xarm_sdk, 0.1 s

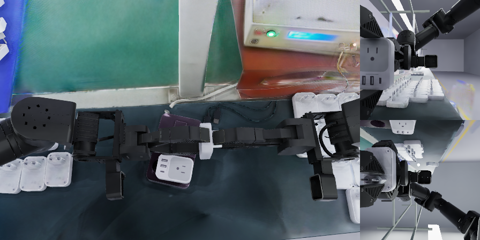R 318 -79 196, 0 100 0, 0 0 100, 18. L 320 -58 177, 1 -100 0, 0 0 -100, 82. Camera 168 3 757, 32 -1 -95, -3 -100 0
right.set_servo_cartesian([318.2, -79.0, 195.8, 90.1, 0.1, -180.0])
right.set_gripper_position(140)
left.set_servo_cartesian([319.9, -58.0, 176.9, -89.7, -0.1, -179.6])
left.set_gripper_position(646)

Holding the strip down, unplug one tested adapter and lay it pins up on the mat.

right.set_servo_cartesian([318.4, -79.0, 195.9, 90.0, 0.0, -180.0])
right.set_gripper_position(0)
left.set_servo_cartesian([319.9, -58.1, 176.8, -89.7, -0.1, -179.7])
left.set_gripper_position(320)
